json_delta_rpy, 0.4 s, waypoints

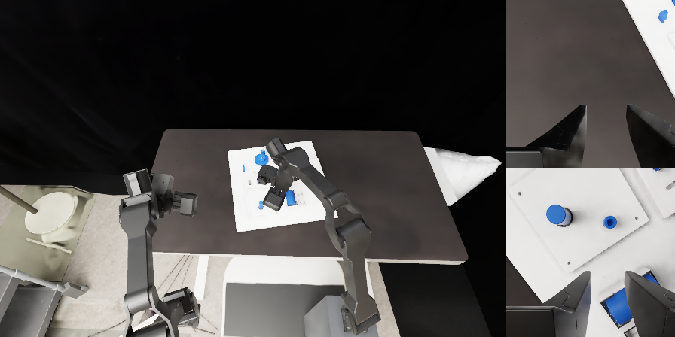R 389 -26 100, 11 16 -98, 91 -40 3, 23. L 309 301 209, 66 -10 -75, -14 -99 0, 27. Camera -95 24 945, 57 4 -82, 3 -100 -3

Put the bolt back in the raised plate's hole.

{"right": {"position": {"x": -17.3, "y": 57.8, "z": -13.2}, "rotation": {"roll": 5.7, "pitch": 0.1, "yaw": -26.6}, "grip": 0.37}, "left": {"position": {"x": 0.1, "y": 0.0, "z": 0.2}}}
